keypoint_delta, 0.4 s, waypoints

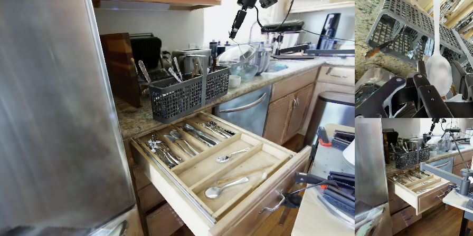R 243 25 859, -34 94 1, -20 -6 -98, 35. Camera 319, -2 44 90, 100 4 0

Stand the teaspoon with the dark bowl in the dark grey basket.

R502517521450462524453468595
